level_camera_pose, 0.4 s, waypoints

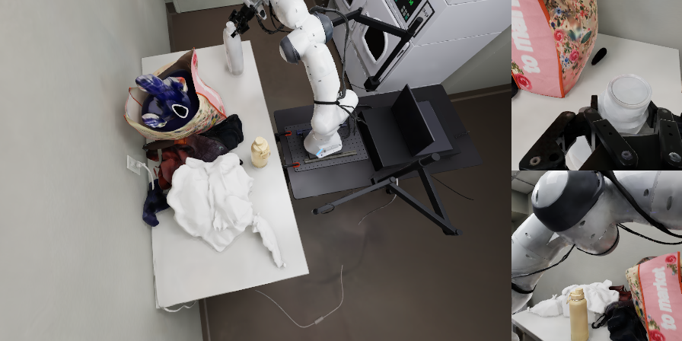R -139 933 1100, -74 51 -45, -52 0 85, 56. Camera 1196, 0 95 30, 100 0 0
R465733525426551455448500585056

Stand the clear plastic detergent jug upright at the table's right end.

R464733527425550457450500587016
